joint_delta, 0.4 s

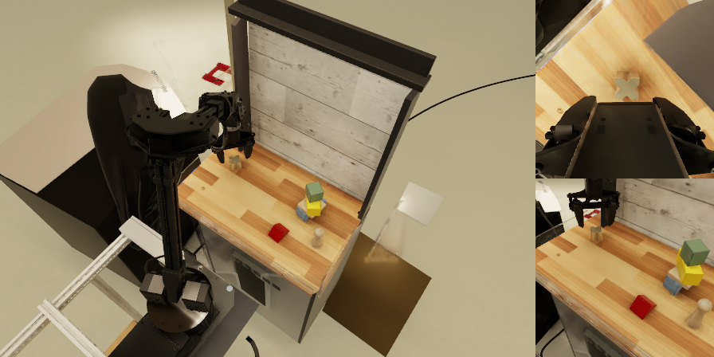R joints 25 22 9 1 59 -28, 320 147 57, -4 0 -100, 78 -63 -3, 49. Camera -64 -225 717, 46 34 -82, 58 -82 -1

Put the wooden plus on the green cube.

R505506513493464506501
